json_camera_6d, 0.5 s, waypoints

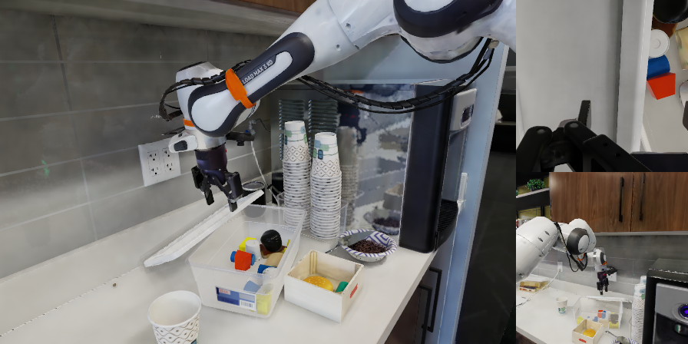R -92 86 837, 14 90 42, 78 16 -60, 78. Camera 488, -3 -96 -29
{"arm": {"position": [-0.092, 0.086, 0.837], "rotation": [0.609, -0.413, 0.677, 0.780, 0.161, -0.604], "gripper": 0.078}}

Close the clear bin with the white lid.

{"arm": {"position": [-0.089, 0.115, 0.845], "rotation": [0.618, -0.398, 0.678, 0.775, 0.165, -0.610], "gripper": 0.046}}
